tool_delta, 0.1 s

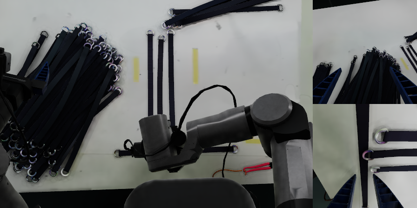R 67 1151 76, 19 98 2, -3 -1 100, 35. L -324 922 275, 19 59 79, 98 -2 -21, 102. Camera 1172, 0 98 18, 100 0 0

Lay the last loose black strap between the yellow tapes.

R501498504500500500501
